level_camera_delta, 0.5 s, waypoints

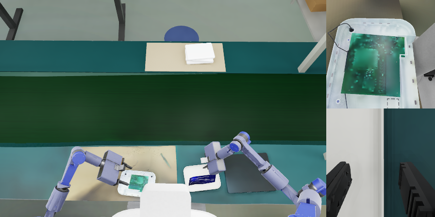R 210 1302 333, -36 93 -4, -11 0 99, 31. L -193 1225 255, 75 62 -24, -9 -27 -96, 82. Camera 1351, -1 89 46, 100 1 0

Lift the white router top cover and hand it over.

R499505504499500501499 L500500500500500500500
